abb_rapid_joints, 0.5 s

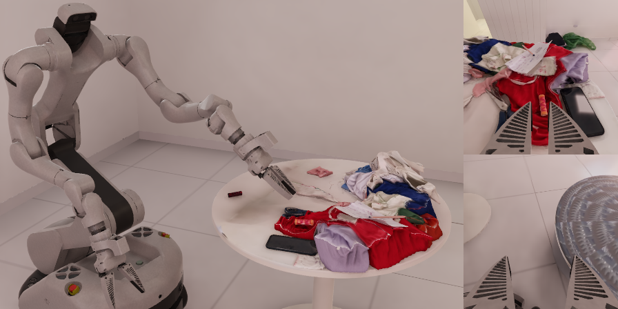R joints -68 0 0 -102 -1 -54 -1, 431 -240 -203, 50 -2 -86, 0 -100 3, 119. L joints 12 6 19 -76 -48 53 48, 789 171 123, 74 14 -66, 18 -98 0, 31. Base. Camera 1566 -1230 836, -55 76 -34, 81 59 0
T_ROB_R: MoveAbsJ [-67.9,-0.4,-0.1,-102.0,-0.9,-53.7,-0.5], vmax, fine, tool0;
T_ROB_R: g_MoveTo 118.7;
T_ROB_L: MoveAbsJ [12.4,5.7,18.9,-75.8,-48.2,53.4,48.3], vmax, fine, tool0;
T_ROB_L: g_MoveTo 31.3;
Set_base [0.0,0.0,0.0];

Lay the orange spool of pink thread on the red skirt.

Stop;
